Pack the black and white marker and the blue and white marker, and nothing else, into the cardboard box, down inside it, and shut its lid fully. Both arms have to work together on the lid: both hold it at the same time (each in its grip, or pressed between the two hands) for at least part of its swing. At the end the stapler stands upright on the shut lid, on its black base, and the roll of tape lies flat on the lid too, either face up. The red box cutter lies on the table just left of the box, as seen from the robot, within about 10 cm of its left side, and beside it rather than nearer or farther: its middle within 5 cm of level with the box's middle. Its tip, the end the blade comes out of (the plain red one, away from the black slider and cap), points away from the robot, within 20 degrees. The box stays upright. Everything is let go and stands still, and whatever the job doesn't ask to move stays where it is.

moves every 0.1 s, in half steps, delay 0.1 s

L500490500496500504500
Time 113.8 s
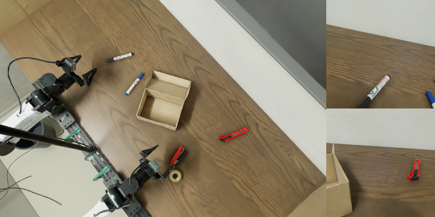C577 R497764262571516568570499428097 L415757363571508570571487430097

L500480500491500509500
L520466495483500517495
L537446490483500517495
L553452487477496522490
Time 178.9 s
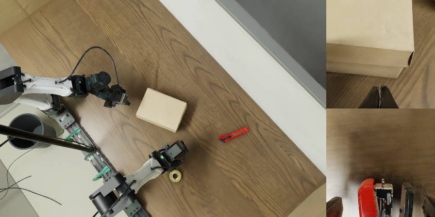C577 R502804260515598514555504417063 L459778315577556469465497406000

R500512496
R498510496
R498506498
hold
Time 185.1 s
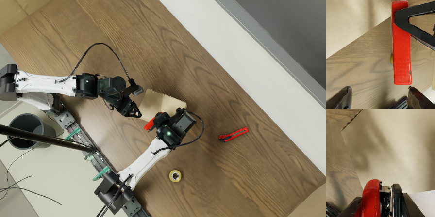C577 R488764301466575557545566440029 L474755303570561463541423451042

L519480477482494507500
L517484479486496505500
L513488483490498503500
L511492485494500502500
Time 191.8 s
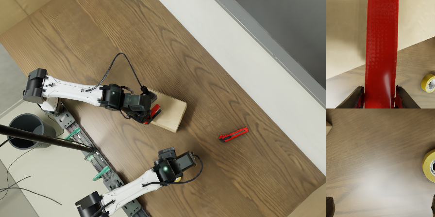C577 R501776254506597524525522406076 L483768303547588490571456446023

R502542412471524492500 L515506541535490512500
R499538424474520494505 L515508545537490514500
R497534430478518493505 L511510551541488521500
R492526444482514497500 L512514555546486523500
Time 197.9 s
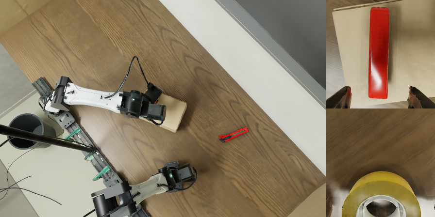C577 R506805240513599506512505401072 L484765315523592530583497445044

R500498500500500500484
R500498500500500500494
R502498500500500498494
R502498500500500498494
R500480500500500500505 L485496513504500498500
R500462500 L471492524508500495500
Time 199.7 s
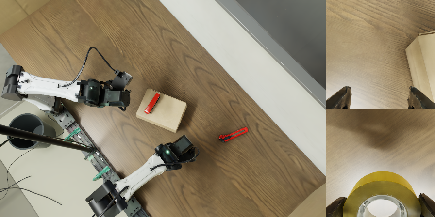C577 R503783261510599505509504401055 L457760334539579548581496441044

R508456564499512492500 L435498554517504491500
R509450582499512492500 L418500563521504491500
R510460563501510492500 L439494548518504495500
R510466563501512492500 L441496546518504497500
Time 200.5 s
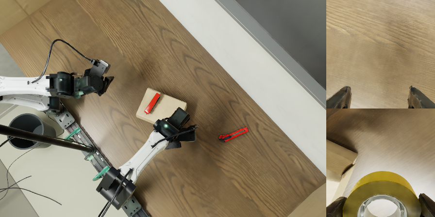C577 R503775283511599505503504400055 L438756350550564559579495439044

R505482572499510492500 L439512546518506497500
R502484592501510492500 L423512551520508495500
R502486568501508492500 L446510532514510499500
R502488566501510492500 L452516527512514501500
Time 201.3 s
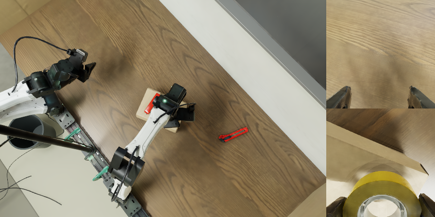C577 R502775304511599503497503400055 L418754365553548570581497441044

R502504538501506492500 L484518505508516499500
R502508530499504492500 L486518503506516500500
R502508528500504494500 L492516501504514500500
R502500526501502492500 L498514498504514500500
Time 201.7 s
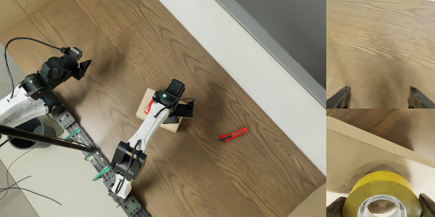C577 R502778306511599502495502400055 L414755367555546570579498439044

R503498522503502492500 L504514494502512498500
R503500520503500492500 L506512494502510498500
R503506516501500492500 L504512494502508498500
R501512512500500494500 L502512496
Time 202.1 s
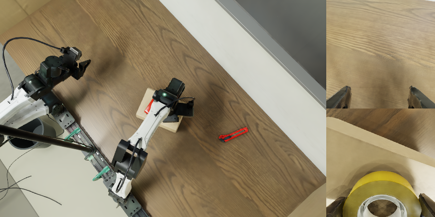C577 R502779308512599503494504400055 L414755367557545569577498437044

R498514506 L502514496
R496514502496500496500 L502510496
R494512500494500496500 L502504498
R494510500496500496500
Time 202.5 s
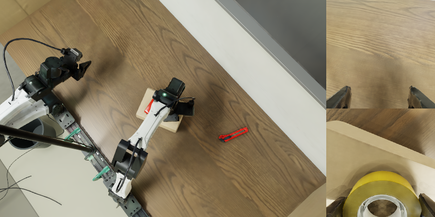C577 R503779309513599505494505400055 L415756367559544568576498435044

R494510502496500496500
R494510500496500496500
R496508502
R498506500
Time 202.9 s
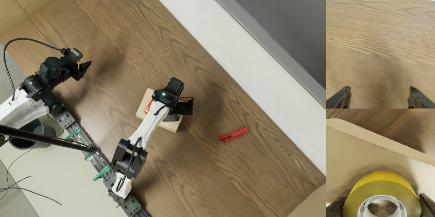C577 R502780309513599504495504400055 L415756366559544567576498435044

R500504500
R500504500
R500504500
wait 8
R500502500498500500517
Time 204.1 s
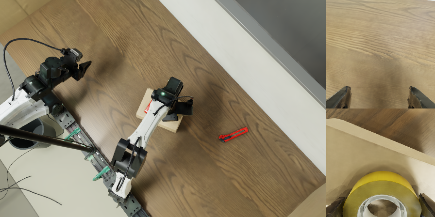C577 R502780309514599503495504400055 L415756367559544567576498435044

R500502500498500500517
R500496500500500500510
R498496504
R498478506
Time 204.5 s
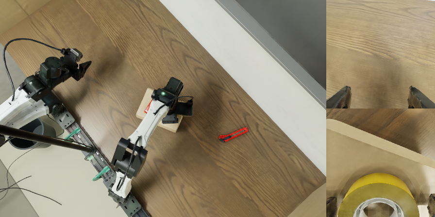C577 R502781309515599501494502400071 L415756367559544567576498435044

R498460504
R512432503504498500500
R528406502508494497500
R558420498512490493496
R577452489511486491500
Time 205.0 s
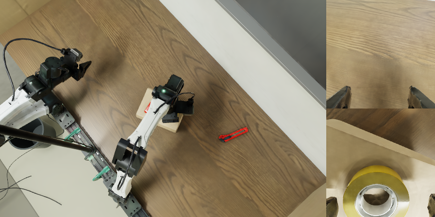C577 R504773309514599501497501400070 L415756367559544567576498435044

R590478472508484493500
R594484472508482493500
R590490470504478496500
R586494470504476496500
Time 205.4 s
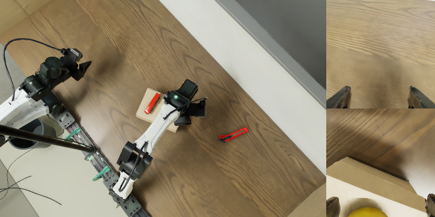C577 R518774304517599503501503400068 L415756367559544567576498435044

R588492472504476494495
R589486474506476494495
R591484474506476494495
R593480478507476492493
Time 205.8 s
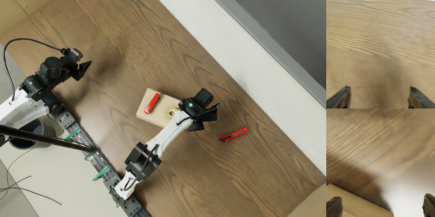C577 R529778299517598503509502400062 L415756367559544567576498435044

R595478478509476491494
R593476478509476491500
R595478478507476492500
R595478478507476490500
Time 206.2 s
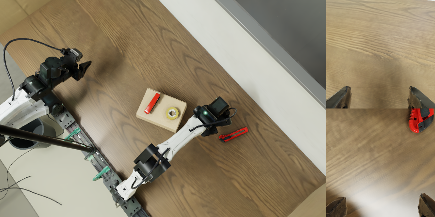C577 R545781293518598506518503402056 L415756367559544567576498435044

R595478478509476489500
R565472486507482492500
R561470488507482492495
R560468492509482491495
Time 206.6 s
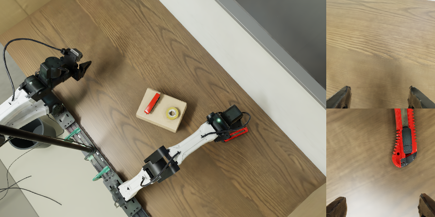C577 R556784290520598508525502403054 L415756367559544567576498435044

R559470488509484491495
R553472481508488493500
R545470483506490494500
R533466490506490494500
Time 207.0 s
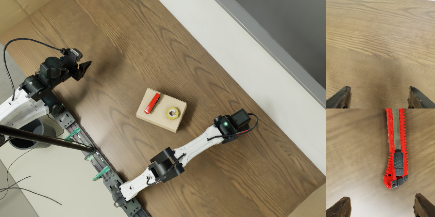C577 R564785288521597510530503405049 L415756367559544567576498435044

R530466494508490493500
R528466492508492493500
R529466490508494493500
R529468488506494494500
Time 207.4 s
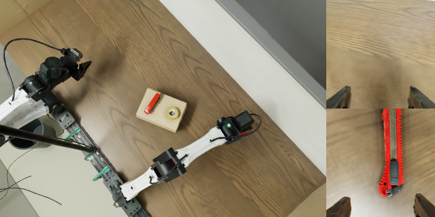C577 R566785287522597511533503406049 L415756367559544567576498435044

R529468488506494496500
R527468488506494496500
R523466490508496493500
R517464491508498493500
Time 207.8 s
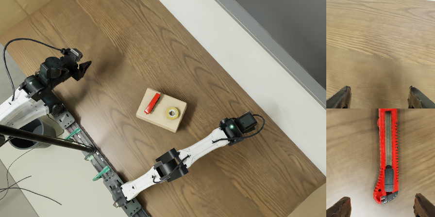C577 R569786286521597511535503406049 L415756367559544567576498435044

R516462493508498495500
R514462495508498495500
R516462495508498493500
R514464493506498494500
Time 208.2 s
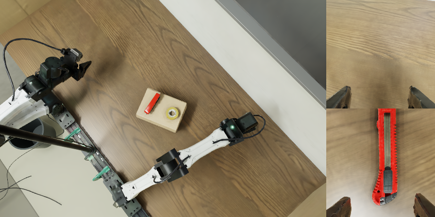C577 R569786286521597512535503407049 L415756367559544567576498435044

R512466493506498496500
R508468497506498496500
R504476502
R498486502
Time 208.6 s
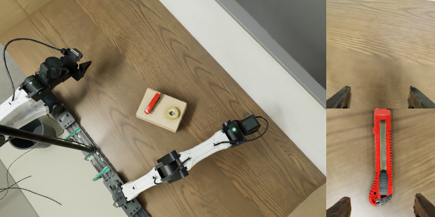C577 R571783285522597514536505407049 L415756367559544567576498435044

R498486502
R500486502
R500486500
R500486500
R500488500
R500488500
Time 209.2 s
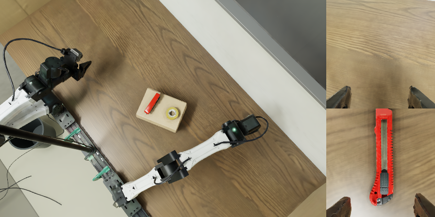C577 R571783285522596514536505407049 L415756367559544567576498435044

R500492500
hold
hold
hold
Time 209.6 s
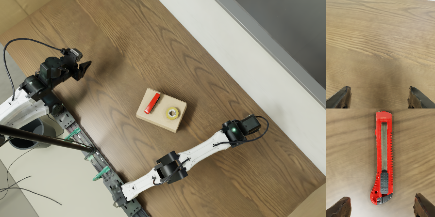C577 R571781285523596515536505407049 L415756367559544567576498435044

R498504500
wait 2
R498504500
hold
R504522502
R510540503
R516568505
R514594501496500504500
R512612499493500508500
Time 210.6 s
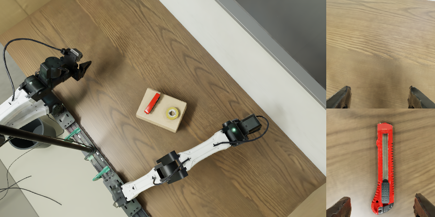C577 R575782288529594518537506407049 L415756367559544567576498435044

R501612492491500515500
R499612492491500515500
R504598494495500510500
R504590494495500508500
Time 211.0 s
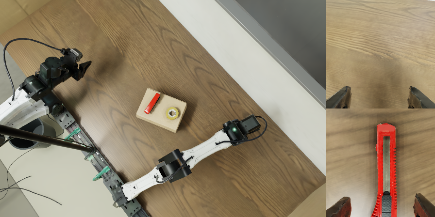C577 R576790288527595517537506407049 L415756367559544567576498435044

R497592490493502510500
R493594486491502513500
R491592487493502514500
R491588489493500512500
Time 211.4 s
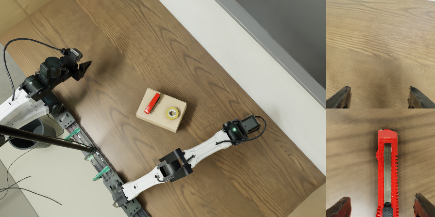C577 R577794289528594517537506407049 L415756367559544567576498435044

R493586488493500512500
R493588486493502512500
R493588486493502512500
R493578486493502510500
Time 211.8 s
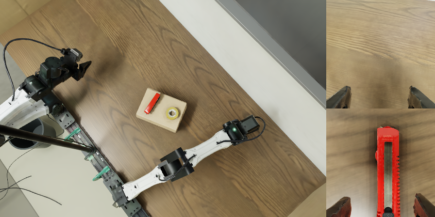C577 R578797289528595517537506407049 L415756367559544567576498435044

R491570487495502510500
R491568487495500510500
R489566485493500512500
R491562487493502510500
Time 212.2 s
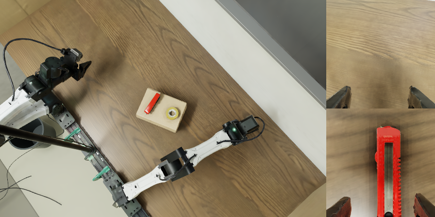C577 R578798289528595517537506407049 L415756367559544567576498435044

R491562487493502510500
R491552489495502508500
R495532490496500506500
R500512494
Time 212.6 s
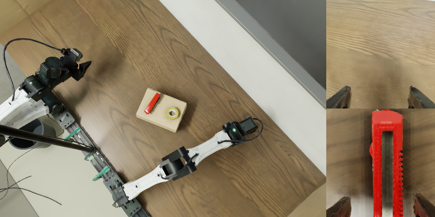C577 R576805288523596515536505407049 L415756367559544567576498435044

hold
hold
R502494504
R502492504
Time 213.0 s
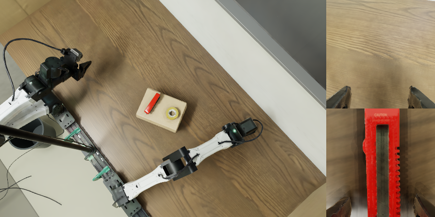C577 R576807287522596514536505407049 L415756367559544567576498435044

R502492504
R504492504
R502492504
R502494504
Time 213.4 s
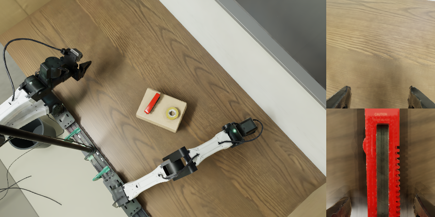C577 R576806287522596514536505407049 L415756367559544567576498435044

R500496504
R500496502
R500498502
hold
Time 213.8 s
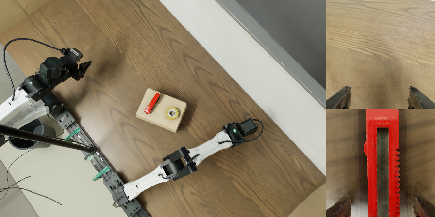C577 R577806287523596514537505407049 L415756367559544567576498435044

hold
R500498502500500500468
R500498502500500500468
R500498502500500500486
R498502502500500500493
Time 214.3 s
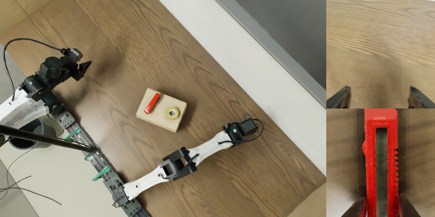C577 R577805287523596514537505407025 L415756367559544567576498435044

R498502502500500500493
R500502500500500500493
R500482500500500500505
R498464500
R481430513504500496500
R464404526507498490500
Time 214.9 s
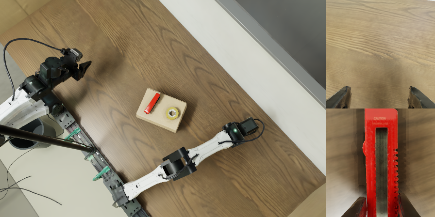C577 R576804287521597514536505407025 L415756367559544567576498435044

R440376534511496487500
R427348553515496479500
R445374546513496481500
R438388538513498485500
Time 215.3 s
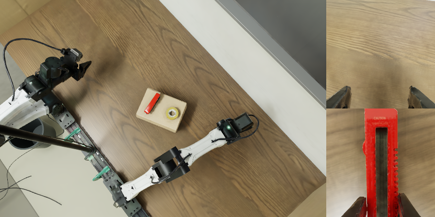C577 R568790292526595518540507408025 L415756367559544567576498435044

R430404531511500487500
R414398532511500489500
R409376544513498485500
R403372552515498483500
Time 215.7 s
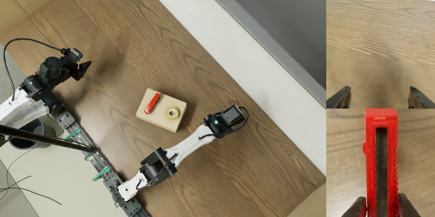C577 R556775299530592525544509411025 L415756367559544567576498435044

R397384547513500485500
R400418536509502491500
R408444528506502496500
R415462523504504498500
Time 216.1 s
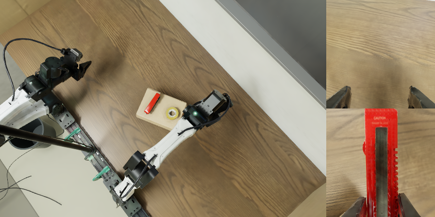C577 R541760310535588532548512413025 L415756367559544567576498435044

R440472508502506498500
R439474510502504498500
R433476512504504498500
R417476521
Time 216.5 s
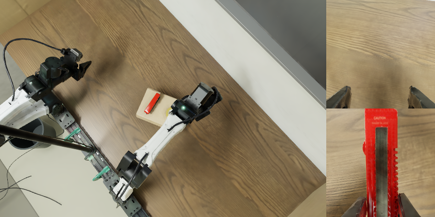C577 R533759314534588533549513414025 L415756367559544567576498435044

R435476514504502498500
R437476514504504500500
R433480512504504500500
R419482519504504500500
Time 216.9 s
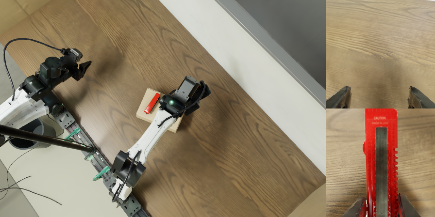C577 R521759320532588534550514415025 L415756367559544567576498435044

R435480512
R437480510504504500500
R437480510504504500500
R423480517
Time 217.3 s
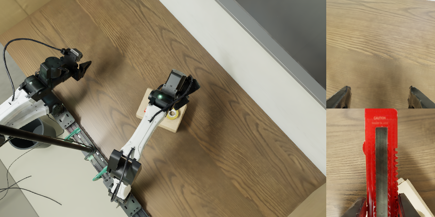C577 R510758325530589535552515416025 L415756367559544567576498435044

R437480512
R441478512504504500500
R441478514504506500500
R429476525506504500500
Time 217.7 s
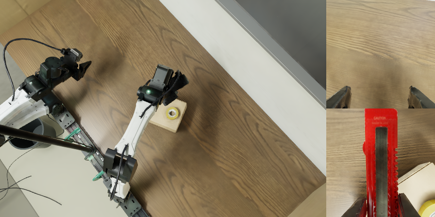C577 R500759329528589535553516417025 L415756367559544567576498435044

R446472526510504497500
R448476527508504499500
R446482528506504500500
R432484538506504500500
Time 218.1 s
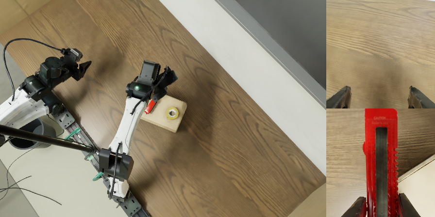C577 R488757334526589537554518418025 L415756367559544567576498435044

R446490528
R448496527504504500500
R446496530
R432496536504502500500
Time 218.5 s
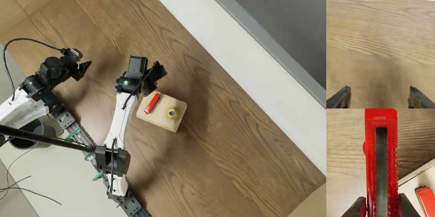C577 R479757339525589538556519419025 L415756367559544567576498435044

R448498527
R454514525500502500500
R457526523498504500500
R446540528496502500500
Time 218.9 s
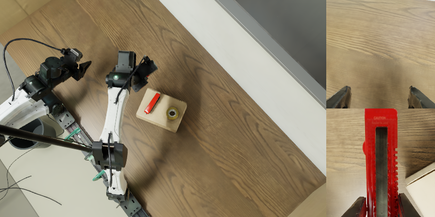C577 R469759344522590538557520420025 L415756367559544567576498435044

R457530519
R471538512496502498500
R485548509494502498500
R487568509490500499500
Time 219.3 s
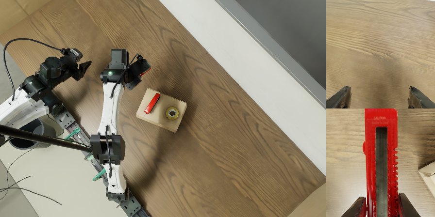C577 R462767347520591535558518420025 L415756367559544567576498435044

R486558505492500497500
R490566499490500497500
R494572494488498499500
R497594490482498497500
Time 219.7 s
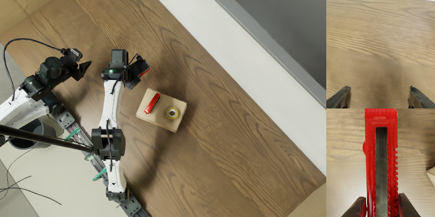C577 R461776350520592532559515421025 L415756367559544567576498435044

R497584484482498497500
R497586484482498499500
R497578486486496499500
R497578488486496499500
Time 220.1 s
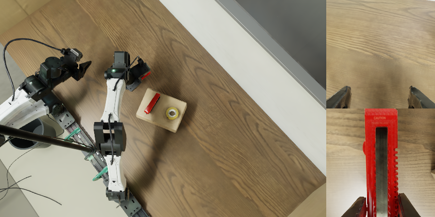C577 R461787349520594526559510420025 L415756367559544567576498435044

R497566482486496499500
R497560484488498499500
R499550486492498499500
R499548486494498498500
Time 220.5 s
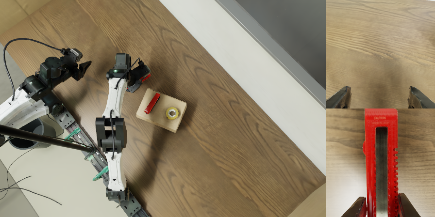C577 R461795349519595523560507420025 L415756367559544567576498435044

R499546482492498499500
R499542480492498499500
R499540482492498499500
R499538482494500498500
